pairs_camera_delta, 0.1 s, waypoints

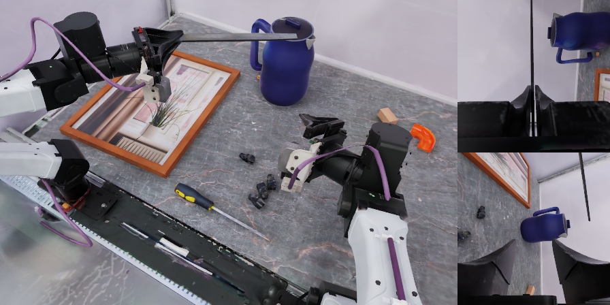R 135 -39 676, -67 -47 58, 22 -87 -45, 57. L -102 -234 715, 93 -27 23, -1 64 77, 5. Camera 716, 0 -62 -78

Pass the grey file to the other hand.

R: position x=+1 y=-15 z=-30 rotation rx=+15.1 ry=+1.1 rz=-8.3 grip=+1 | L: position x=+33 y=+26 z=+3 rotation rx=+0.4 ry=+11.3 rz=+12.3 grip=-5
